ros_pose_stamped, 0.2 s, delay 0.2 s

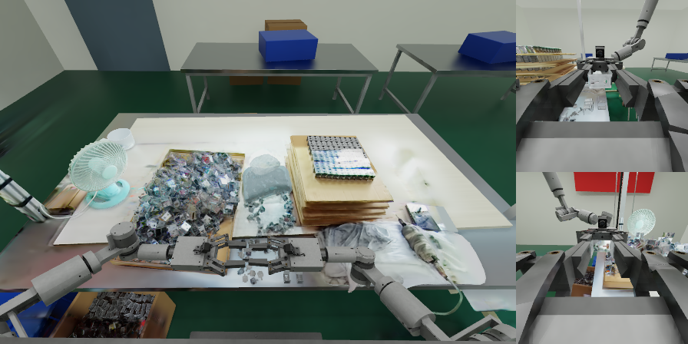R 412 12 188, -1 100 0, 100 1 1, 33. L 411 45 190, -1 -100 -1, -100 1 -1, 46. Base. Camera 105 2 851, 71 0 -71, 1 -100 1
right_pose: {position: {x: 0.4122, y: 0.0125, z: 0.1879}, orientation: {x: -0.494, y: -0.505, z: -0.502, w: 0.499}}
right_gripper: {position: 0.0333}
left_pose: {position: {x: 0.4115, y: 0.0449, z: 0.1898}, orientation: {x: 0.499, y: -0.507, z: 0.496, w: 0.499}}
left_gripper: {position: 0.0460}
base: {forward: 0.0000, left: 0.0000, turn_left: 0.000}

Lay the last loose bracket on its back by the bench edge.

right_pose: {position: {x: 0.4121, y: 0.0003, z: 0.1831}, orientation: {x: -0.518, y: -0.525, z: -0.477, w: 0.479}}
right_gripper: {position: 0.0268}
left_pose: {position: {x: 0.4113, y: 0.0571, z: 0.1903}, orientation: {x: 0.498, y: -0.507, z: 0.496, w: 0.499}}
left_gripper: {position: 0.0469}
base: {forward: -0.0001, left: 0.0000, turn_left: 0.000}
